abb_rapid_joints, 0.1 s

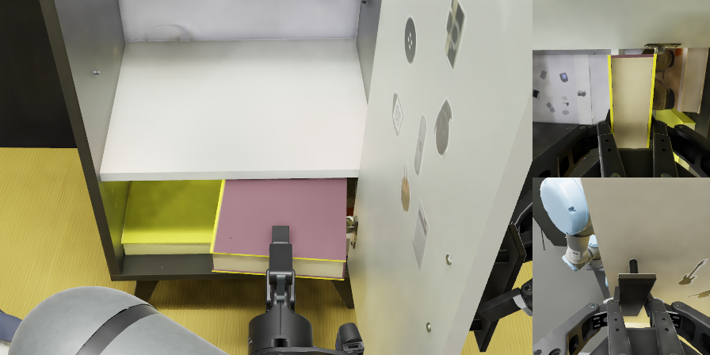R joints -64 -56 -105 -86 136 -61, 241 -138 524, -7 76 -64, 100 9 1, 32. L joints -123 -120 -131 76 123 91, 471 30 294, 100 0 7, 7 -1 -100, 45. Camera -110 38 1013, 70 1 -72, 2 -100 0
T_ROB_R: MoveAbsJ [-63.9,-55.9,-105.2,-86.0,136.1,-60.5], vmax, fine, tool0;
T_ROB_R: g_MoveTo 32.2;
T_ROB_L: MoveAbsJ [-122.8,-119.6,-131.1,75.6,122.9,91.3], vmax, fine, tool0;
T_ROB_L: g_MoveTo 44.5;

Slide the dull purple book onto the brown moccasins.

T_ROB_R: g_MoveTo 0.0;
T_ROB_L: MoveAbsJ [-122.6,-119.7,-130.8,75.4,122.6,91.2], vmax, fine, tool0;
T_ROB_L: g_MoveTo 4.8;
